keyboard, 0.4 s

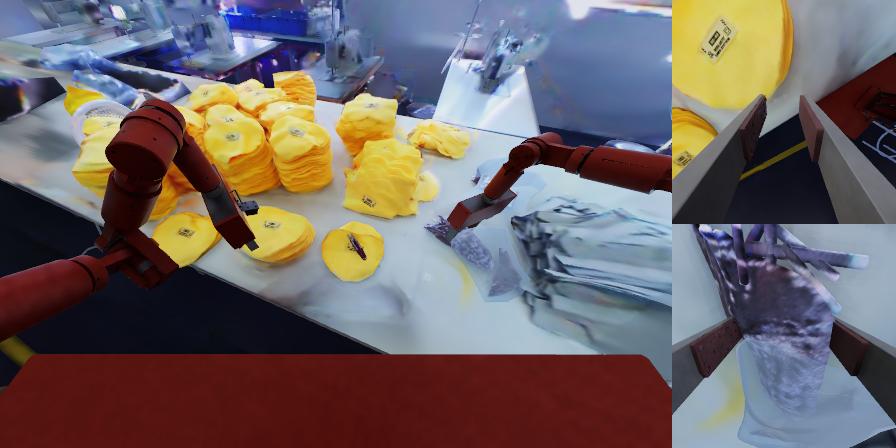R 389 586 429, -2 100 5, 91 0 41, 71. L -205 449 311, 8 100 6, 54 0 -84, 29. Base. Head 0 51. Camera 611, 0 78 63, 100 0 0

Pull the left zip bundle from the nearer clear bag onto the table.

R> a31 r1 w27 q19 x4 L> x1 B 0 0 -0.1
